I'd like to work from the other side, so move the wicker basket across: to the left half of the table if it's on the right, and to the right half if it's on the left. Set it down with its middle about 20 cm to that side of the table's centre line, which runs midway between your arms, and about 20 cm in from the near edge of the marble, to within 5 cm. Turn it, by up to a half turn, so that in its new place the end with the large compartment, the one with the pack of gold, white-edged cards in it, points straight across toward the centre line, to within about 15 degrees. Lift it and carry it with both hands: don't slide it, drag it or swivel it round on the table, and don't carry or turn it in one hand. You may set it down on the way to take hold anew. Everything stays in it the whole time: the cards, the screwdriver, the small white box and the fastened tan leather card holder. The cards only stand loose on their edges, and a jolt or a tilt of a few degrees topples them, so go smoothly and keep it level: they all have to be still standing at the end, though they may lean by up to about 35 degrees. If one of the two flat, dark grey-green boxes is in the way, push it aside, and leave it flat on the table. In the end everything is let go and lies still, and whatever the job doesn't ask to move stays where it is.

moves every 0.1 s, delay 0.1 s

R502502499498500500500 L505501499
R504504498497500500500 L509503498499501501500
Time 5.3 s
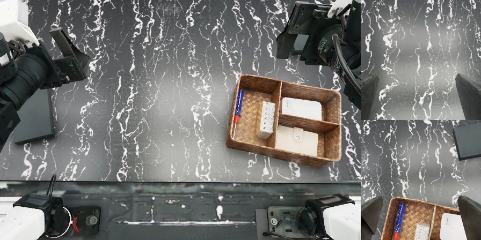C569 R564615336496547588599511499090 L441623328514544588596472498091

R508508496493501500500 L521506495497502502500
R512511494490501500500 L531510492495503503500
R517513492487502501491 L539513490493502504491
R517511491486501501491 L540513490493501504491
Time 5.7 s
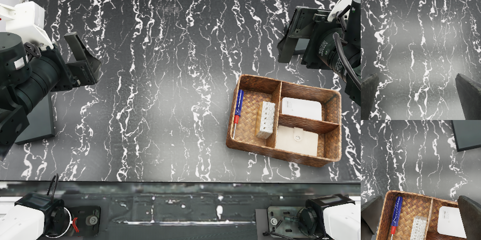C569 R567621334498556583599511496088 L450626326519548586597476493089

R516505492487501501493 L536509491494499504493
R515504491487500501494 L535503493496498503494
R515506490486499500494 L535499494497497503494
R517508489485499500500 L538499494497497503500
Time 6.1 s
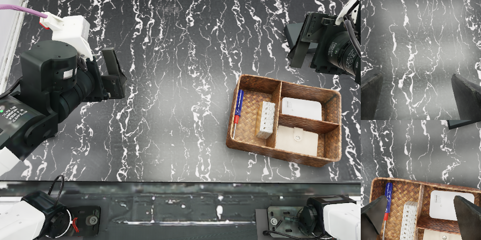C569 R572624331499566575599511491079 L462632322520556580598481490079

R512504492489499500500 L526498497498496502500
R512504492489499500494 L525499497497496502494
R512504491489498500494 L527499496497496502494
R516505491487499500500 L536500495496498502500
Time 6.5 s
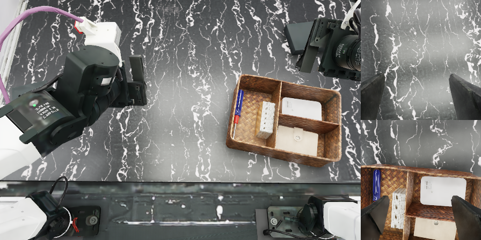C569 R577629328500577564599510488073 L473634319519561577598484489074

R513502493490499500500 L531500495497499501500
R512504492490499500494 L528502494497498502494
R513505491489498500494 L529501494497498502494
R516506491487499500500 L538501493497499503500
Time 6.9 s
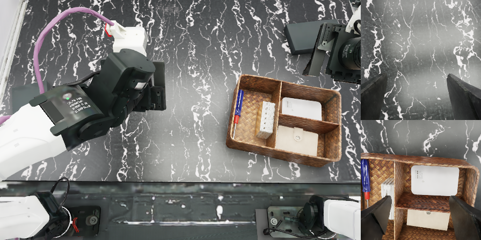C569 R582633326501584554598509485068 L483637317518566573598487487068

R513503494490499500500 L532500494497499502500
R513504493489499500495 L529502494497498503494
R513504491488499500495 L529502494496498503494
R517506491487499500500 L537503493496499503500
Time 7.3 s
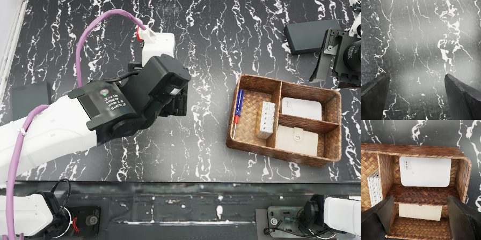C569 R586637323501590543598507482063 L494639314518570569598490484063

R514504492489499500500 L530503493497500503500
R513505490488499500494 L528505492496499504494
R514504490488499501494 L529504492496499504494
R518506490486499501495 L538503492496500504500
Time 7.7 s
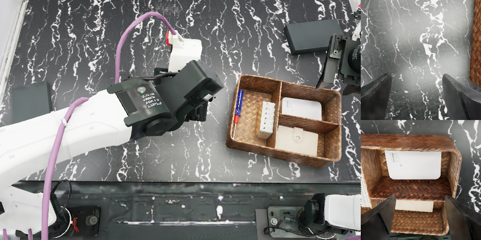C569 R590641321501595531598505480058 L505642312518574565598492482058

R515505491489499500500 L529504492497500504500
R514506490488499500494 L527506490496500505495
R513504490488499500495 L525505491496499505495
R515504491488500500500 L531504492496500504500
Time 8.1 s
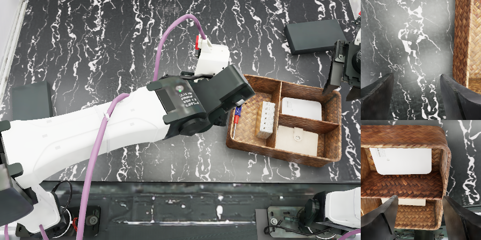C569 R595644319500598519598504479052 L516645309517578561598495479053

R514503491489500500500 L525505491496500504500
R512502490490499499500 L518506490496500504500
R511499492492499499500 L514503491496500504500
R511498494493499499500 L514501492497500503500
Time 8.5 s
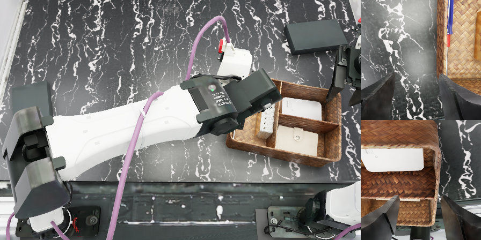C569 R598648317498600509597504477050 L525647308515580558597497478051

R510498494494499499500 L513501492497500502500
R509497494494499499500 L510503492497500502500
R507496494495499498500 L507502492497500502500
R507495495495499498495 L508501494497500502495
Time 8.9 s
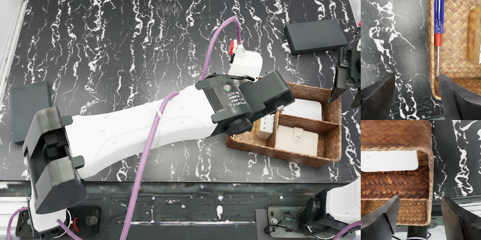C569 R600649316498600504597503477050 L529648307514581556597499477051

R507496495495499499495 L509500493497500502495
R508496495495499499500 L510500493
R507496496496499499500 L506501493
R506495496496499499500 L503501493
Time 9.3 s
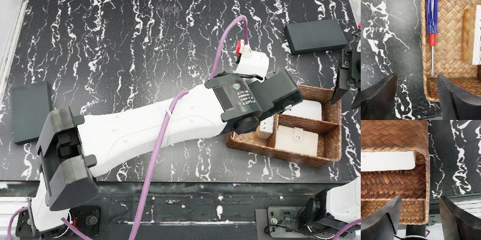C569 R601650316499600501597502477046 L532648307514582555597499477047

R504493497497499499500 L500500494
R504493497 L501499495
R504493497 L501498496
R504493497 L501498496
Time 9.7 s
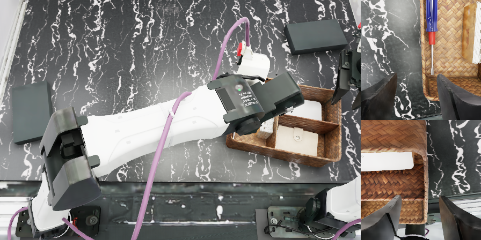C569 R601650316499600500597501477046 L532649306513583555597500477047

R503494497 L501499496
R502497497 L501500497
R501499497
hold
